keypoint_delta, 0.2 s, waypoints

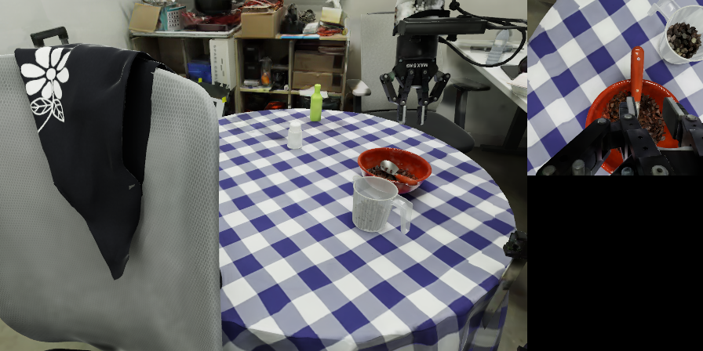R 297 277 659, -1 93 -38, -100 1 4, 31. Camera 462, -1 53 85, 100 1 0

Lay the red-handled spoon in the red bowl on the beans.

R500501502503500500494500500
